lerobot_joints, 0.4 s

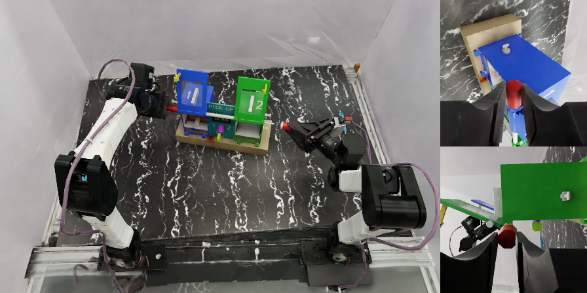R joints -5 86 19 66 -40 91, 343 -195 190, 81 58 -2, -3 1 -100, 23. L joints -11 97 86 -46 -4 -89, 424 197 200, 55 -4 -83, 81 -19 55, 18. Camera -184 18 967, 51 1 -86, -2 -100 -3
{"right_j1.pos": -4.8, "right_j2.pos": 85.6, "right_j3.pos": 18.9, "right_j4.pos": 65.6, "right_j5.pos": -40.2, "right_j6.pos": 91.4, "right_grip.pos": 26, "left_j1.pos": -11.4, "left_j2.pos": 96.7, "left_j3.pos": 85.8, "left_j4.pos": -46.0, "left_j5.pos": -3.9, "left_j6.pos": -88.6, "left_grip.pos": 20}

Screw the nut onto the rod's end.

{"right_j1.pos": -4.2, "right_j2.pos": 86.6, "right_j3.pos": 19.5, "right_j4.pos": 67.9, "right_j5.pos": -41.0, "right_j6.pos": 91.1, "right_grip.pos": 10, "left_j1.pos": -11.4, "left_j2.pos": 96.7, "left_j3.pos": 85.8, "left_j4.pos": -46.0, "left_j5.pos": -3.9, "left_j6.pos": -88.6, "left_grip.pos": 6}
